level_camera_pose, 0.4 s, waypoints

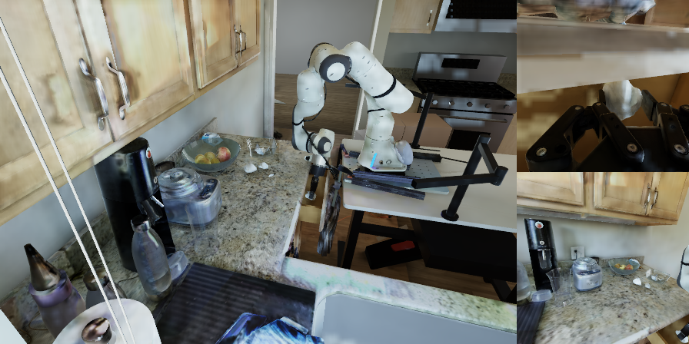R 275 882 1221, -21 92 -34, -19 -38 -91, 48. Camera 751, 0 52 86, 100 0 0
R569721555479592466481462409048

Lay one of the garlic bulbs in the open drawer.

R572722558484594469480466408008
